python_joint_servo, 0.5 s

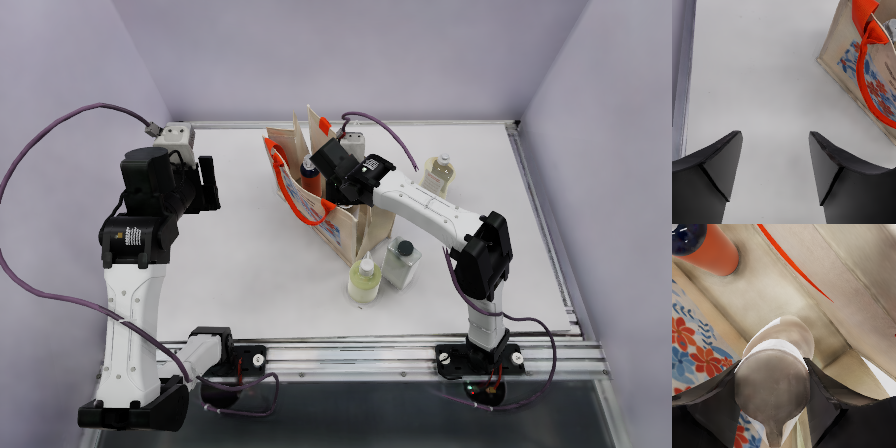R joints 49 113 108 -53 28 40, 358 11 185, 64 2 -77, 2 -100 -1, 47. L joints -2 56 81 -56 -2 -1, 269 308 345, 86 2 -51, 2 -100 0, 57. Camera -168 39 961, 50 0 -87, -1 -100 0
right.servo_j([0.847, 1.977, 1.885, -0.933, 0.497, 0.693])
right.gripper.move(0.047)
left.servo_j([-0.031, 0.983, 1.422, -0.970, -0.041, -0.022])
left.gripper.move(0.057)

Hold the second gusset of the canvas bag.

right.servo_j([0.846, 1.891, 1.689, -0.864, 0.504, 0.690])
right.gripper.move(0.001)
left.gripper.move(0.058)
